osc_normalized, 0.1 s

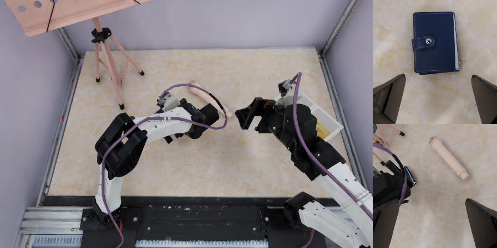R 271 -156 257, 87 39 -32, 23 -87 -43, 91. L 333 101 74, 60 53 -59, 69 -73 5, 91. Camera -158 15 962, 48 3 -87, 1 -100 -3

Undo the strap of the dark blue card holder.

[0.000, 0.000, 0.000, 0.000, 0.000, 0.000, -1.00, 0.008, -0.012, -0.014, 0.000, 0.003, 0.021, -1.00]
